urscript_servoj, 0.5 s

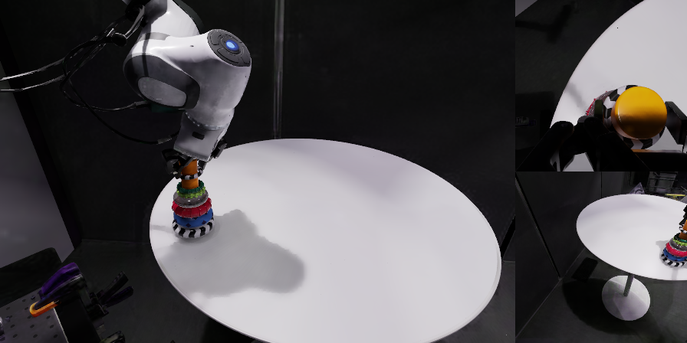R joints -13 4 9 -139 49 131 54, 479 74 164, 5 57 -82, 100 -9 0, 61. Camera 178 -483 491, 60 64 -48, 73 -69 -1
servoj([-0.2354, 0.0678, 0.1592, -2.4212, 0.8601, 2.2825, 0.9503])
rq_move(79)

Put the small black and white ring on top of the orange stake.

servoj([-0.2310, 0.0990, 0.1662, -2.4345, 0.8830, 2.3225, 0.9191])
rq_move(122)
